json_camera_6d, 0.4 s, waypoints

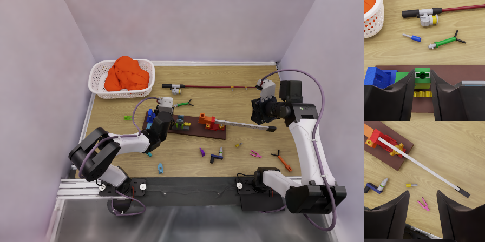R 318 -24 844, -28 -13 95, 90 -38 21, 43. L -71 -43 975, 12 -69 71, 99 12 -5, 24. Camera 938, 1 -49 -87
{"right": {"position": [0.318, -0.024, 0.844], "rotation": [-0.333, -0.916, -0.223, 0.901, -0.379, 0.212], "gripper": 0.043}, "left": {"position": [-0.071, -0.043, 0.975], "rotation": [0.056, -0.713, -0.699, 0.991, 0.124, -0.046], "gripper": 0.024}}

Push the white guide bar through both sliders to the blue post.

{"right": {"position": [0.317, -0.024, 0.844], "rotation": [-0.333, -0.916, -0.223, 0.900, -0.379, 0.214], "gripper": 0.043}, "left": {"position": [-0.070, -0.047, 0.971], "rotation": [0.037, -0.699, -0.714, 0.992, 0.111, -0.057], "gripper": 0.000}}
